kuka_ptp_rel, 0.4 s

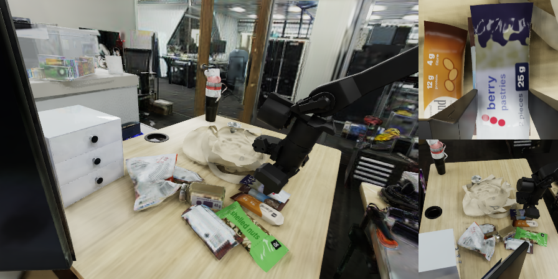R joints -5 107 68 -37 2 8, 380 -41 40, 24 -6 -97, -23 -97 0, 39. Camera 348 433 343, 38 -84 -39, -89 -45 10

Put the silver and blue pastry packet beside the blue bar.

PTP_REL {A1 0.04, A2 -0.23, A3 -0.66, A4 0.75, A5 0.24, A6 0.06}
GRIP(50.0)
